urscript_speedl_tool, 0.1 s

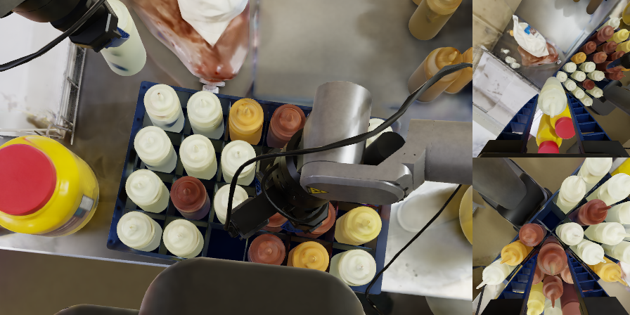R 60 982 115, -21 97 -15, -58 0 82, 57. L -162 771 327, 22 97 14, 57 -1 -82, 55. Camera 1169, 0 98 19, 100 0 0

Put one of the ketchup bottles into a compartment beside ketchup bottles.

speedl(in_tool([-0.006, 0.005, 0.003, -0.04, -0.01, -0.03]), a=5) # right
rq_move(74) # right
speedl(in_tool([0.000, 0.000, 0.000, 0.00, 0.00, 0.00]), a=5) # left
rq_move(153) # left
